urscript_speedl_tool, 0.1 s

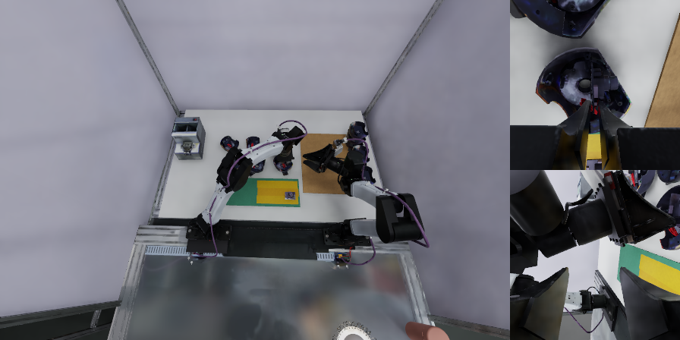R 200 780 470, -77 13 63, 21 98 6, 55. L 121 909 538, 9 91 40, 99 -12 4, 8. Camera 966, -3 88 47, 100 3 0

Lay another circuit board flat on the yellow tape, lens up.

speedl(in_tool([-0.040, -0.030, -0.001, 0.23, -0.17, -1.08]), a=5) # right
rq_move(91) # right
speedl(in_tool([0.000, 0.000, 0.000, 0.00, 0.00, 0.00]), a=5) # left
rq_move(255) # left
